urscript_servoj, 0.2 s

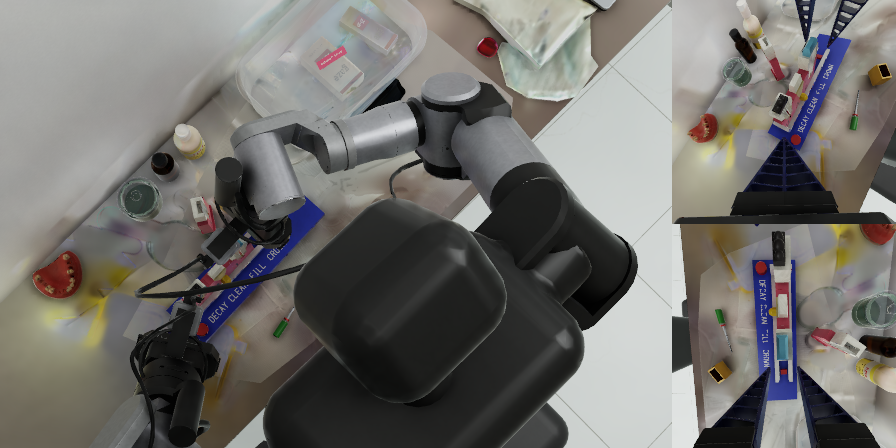R joints -52 -27 49 -101 -53 91 -116, 328 -6 102, 1 26 -97, 100 7 2, 39. L joints -30 83 -70 -135 12 34 54, 287 170 109, 45 -44 -78, -83 -53 -18, 0. Camera 55 67 1439, 14 -13 -98, -69 -72 0
servoj([-0.9031, -0.4717, 0.8571, -1.7545, -0.9193, 1.5824, -2.0333]) # right
rq_move(158) # right
servoj([-0.5312, 1.4440, -1.2173, -2.3540, 0.2067, 0.5863, 0.9478]) # left
rq_move(255) # left

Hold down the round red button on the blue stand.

servoj([-0.9460, -0.4588, 0.8854, -1.6979, -0.9533, 1.5574, -2.0238]) # right
servoj([-0.4662, 1.4097, -1.2129, -2.3223, 0.0991, 0.5808, 0.9419]) # left
